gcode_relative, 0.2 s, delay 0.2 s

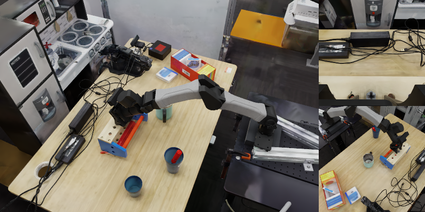R 644 175 133, 78 -2 -63, -3 -100 0, 48. Camera 170 835 1178, 24 -59 -77, -93 -37 -1

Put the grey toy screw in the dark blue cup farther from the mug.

G91 G1 X1.0 Y0.0 Z9.6 A0.1 B-0.6 C-0.1 S7.8
